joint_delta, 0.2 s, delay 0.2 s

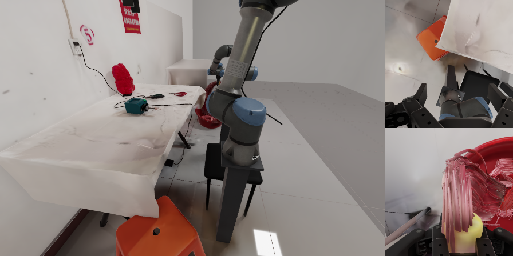R joints -162 -160 -61 -29 83 -246, 114 -1297 570, 0 -36 -93, 14 92 -36, 31. L joints -51 -73 -79 -117 90 20, 334 512 1215, 0 0 -100, 31 -95 0, 86. Camera 121 932 1159, 14 -84 -52, -99 -16 0

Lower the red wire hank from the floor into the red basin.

R496488531501492493469 L500500500500500500501
